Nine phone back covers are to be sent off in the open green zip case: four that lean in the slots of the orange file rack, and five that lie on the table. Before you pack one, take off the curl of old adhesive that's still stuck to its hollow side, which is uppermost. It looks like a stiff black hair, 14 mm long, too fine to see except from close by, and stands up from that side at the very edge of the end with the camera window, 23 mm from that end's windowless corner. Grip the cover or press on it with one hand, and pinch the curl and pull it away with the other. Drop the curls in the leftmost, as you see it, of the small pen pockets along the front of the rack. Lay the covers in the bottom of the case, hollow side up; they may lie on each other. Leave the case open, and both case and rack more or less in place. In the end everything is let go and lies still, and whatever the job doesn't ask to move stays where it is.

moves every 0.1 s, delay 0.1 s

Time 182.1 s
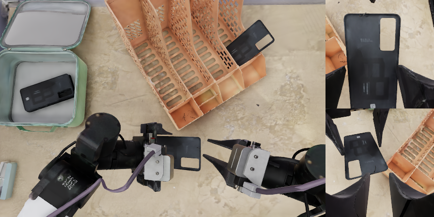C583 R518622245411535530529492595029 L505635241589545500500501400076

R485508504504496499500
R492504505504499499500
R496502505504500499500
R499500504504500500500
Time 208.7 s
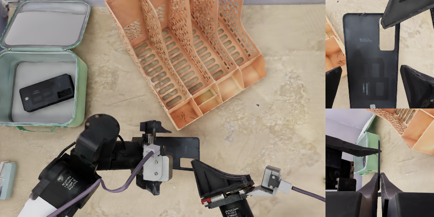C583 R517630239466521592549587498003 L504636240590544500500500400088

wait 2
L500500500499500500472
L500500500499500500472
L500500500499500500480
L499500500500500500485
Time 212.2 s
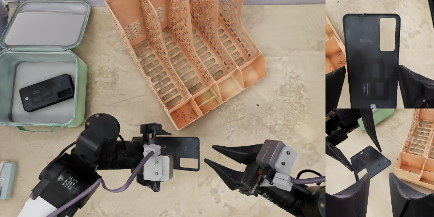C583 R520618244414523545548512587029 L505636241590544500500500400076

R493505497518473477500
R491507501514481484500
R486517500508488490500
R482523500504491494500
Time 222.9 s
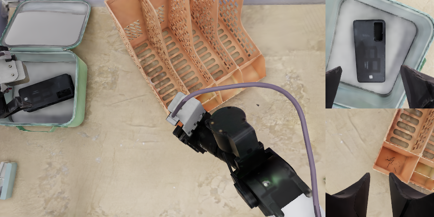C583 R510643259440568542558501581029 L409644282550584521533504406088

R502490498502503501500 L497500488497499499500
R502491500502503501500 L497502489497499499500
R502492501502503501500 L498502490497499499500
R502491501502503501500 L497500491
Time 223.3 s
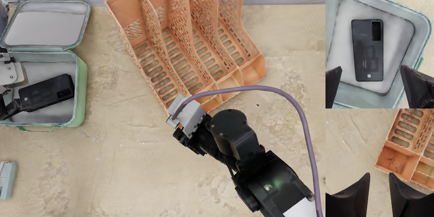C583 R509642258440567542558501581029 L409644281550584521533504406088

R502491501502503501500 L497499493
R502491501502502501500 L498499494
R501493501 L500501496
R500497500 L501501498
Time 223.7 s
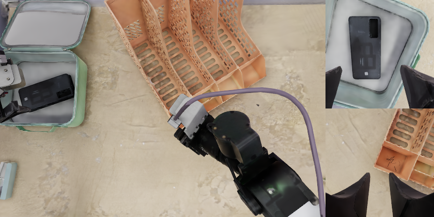C583 R510640259440566545560500580029 L408643279550584521534503406088

hold
hold
hold
hold
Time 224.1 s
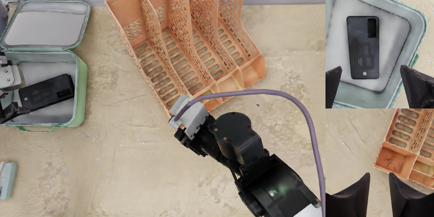C583 R510640259440566545560500580029 L408643278551584520534502406088

hold
hold
hold
hold
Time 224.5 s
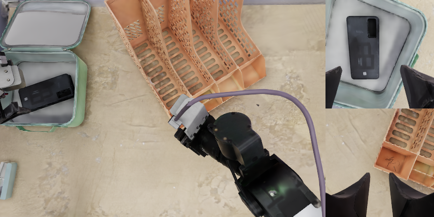C583 R510640259440566545560500580029 L408643278551584520534502406088

hold
hold
hold
hold
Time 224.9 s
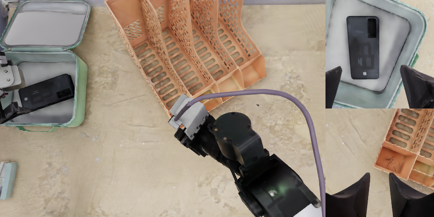C583 R510640259440566545560500580029 L408643278551584520534502406088

hold
hold
hold
hold
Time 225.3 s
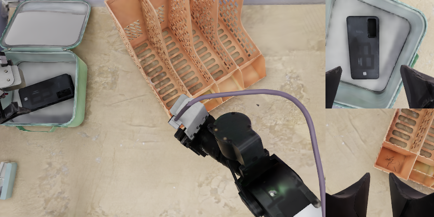C583 R510640259440566545560500580029 L408643278551584520534502406088

done
